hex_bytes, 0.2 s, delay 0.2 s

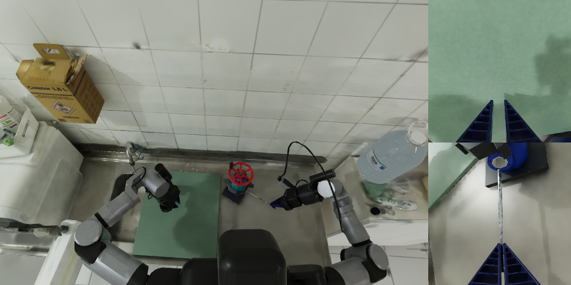R 257 1106 275, -74 68 -1, 44 49 75, 6. L -192 1114 276, 16 99 -6, 36 0 93, 16. Camera 1170, -1 88 48, 100 1 0

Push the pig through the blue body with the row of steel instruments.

8677248D57AD7A364CFFF800800800800800800D55
